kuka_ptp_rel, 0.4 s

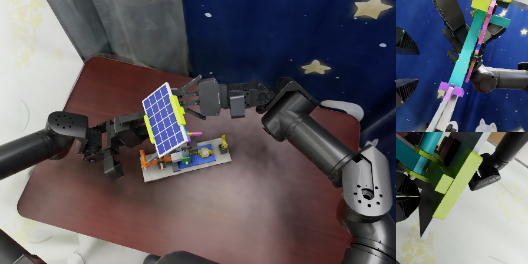R joints -91 -14 106 -64 -66 -47 46, 431 186 331, -35 94 -3, 74 29 61, 0. L joints -84 72 -116 -96 -17 -38 51, 451 177 218, 50 -82 29, -10 -38 -92, 34. Camera 148 14 969, 35 9 -93, 26 -97 0

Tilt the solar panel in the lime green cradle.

R: PTP_REL {A1 -1.94, A2 -0.47, A3 1.17, A4 -0.55, A5 1.58, A6 1.60, A7 0.25}
L: GRIP(34.6)
